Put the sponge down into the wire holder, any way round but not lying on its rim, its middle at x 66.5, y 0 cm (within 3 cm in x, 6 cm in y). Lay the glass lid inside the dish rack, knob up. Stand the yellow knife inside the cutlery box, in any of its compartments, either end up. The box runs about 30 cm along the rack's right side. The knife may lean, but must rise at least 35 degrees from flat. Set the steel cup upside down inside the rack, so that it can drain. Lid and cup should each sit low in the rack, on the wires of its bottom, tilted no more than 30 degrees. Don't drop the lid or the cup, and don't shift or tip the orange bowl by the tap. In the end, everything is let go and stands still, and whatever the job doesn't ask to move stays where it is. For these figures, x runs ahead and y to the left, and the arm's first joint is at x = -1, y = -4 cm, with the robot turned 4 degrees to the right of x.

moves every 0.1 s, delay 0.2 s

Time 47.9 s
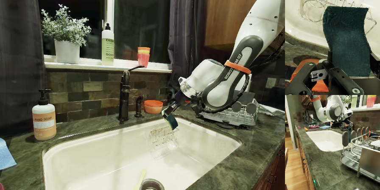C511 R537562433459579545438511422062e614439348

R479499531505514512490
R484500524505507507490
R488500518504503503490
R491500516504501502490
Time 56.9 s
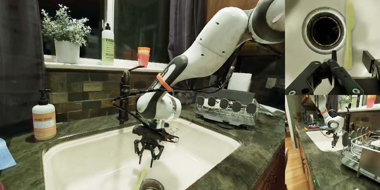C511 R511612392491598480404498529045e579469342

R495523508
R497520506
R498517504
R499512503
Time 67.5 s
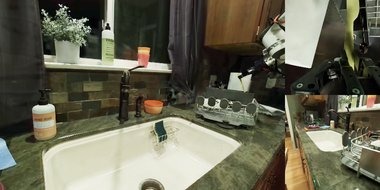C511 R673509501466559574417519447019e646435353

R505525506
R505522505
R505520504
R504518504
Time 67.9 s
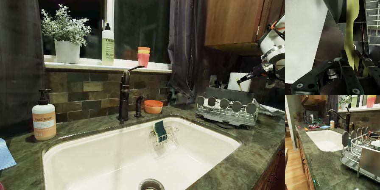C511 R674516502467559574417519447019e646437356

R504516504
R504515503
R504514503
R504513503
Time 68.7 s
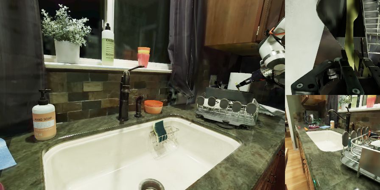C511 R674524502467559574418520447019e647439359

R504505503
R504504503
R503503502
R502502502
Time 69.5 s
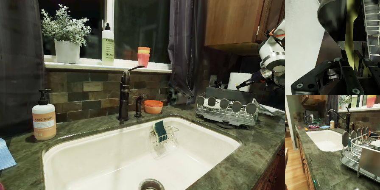C511 R675525502467558574417520448019e647440360

R501501501
R501501501
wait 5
R500501499499500500540
R500501499499500500540
R500500499499500500540
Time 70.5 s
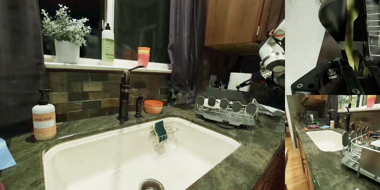C511 R675525503467558574417520448019e647440360

R500498499500500500540
R503488491500500500540
R507480482500500500540
R507470468493500500536
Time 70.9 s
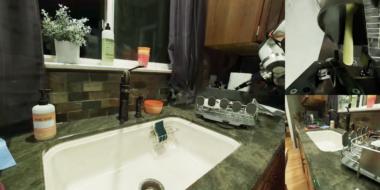C511 R675527503468559574417520448047e648440360

R504462455486500501528
R494460449478500502519
R484462448473500503511
R480470454474500503500
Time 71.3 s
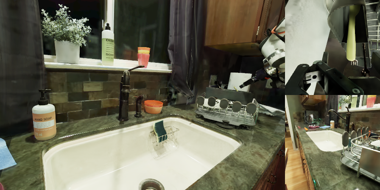C511 R680521498470566569417518447081e648437356

R480479460476500503500
R485489472484500503500
R491494482490500503500
R494498488495500502500
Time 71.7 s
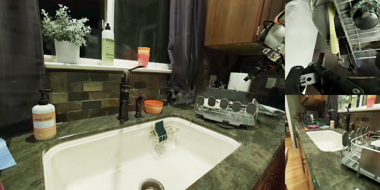C511 R677512487470581551418506444088e648432349

R494498490496500502500
R494498491497500502500
R493498492497499502500
R494497493
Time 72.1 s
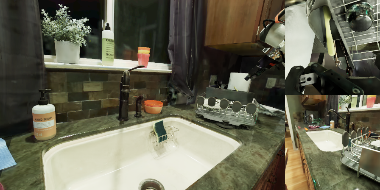C511 R677512485470583548417503444088e648432348

R496496495
R498496496
R499497498
hold
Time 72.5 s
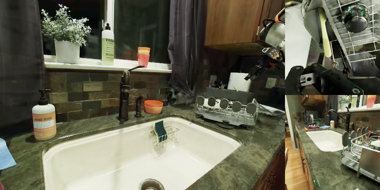C511 R675512484469583546418500443088e648432348

hold
hold
hold
hold
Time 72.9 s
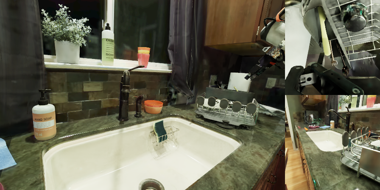C511 R675511483469583546418500443088e648431347

hold
hold
hold
hold
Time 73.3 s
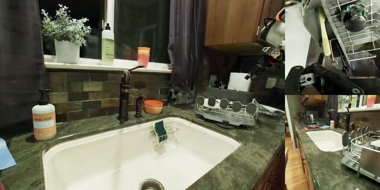C511 R675511483469583546418500443088e648431347

hold
hold
hold
hold
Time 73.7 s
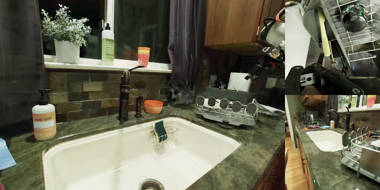C511 R675511483469583546418500443088e648431347

hold
hold
hold
hold
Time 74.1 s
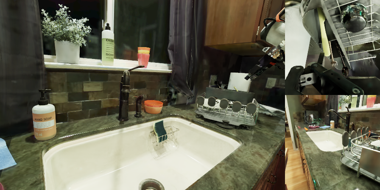C511 R675511483469583546418500443088e648431347

done
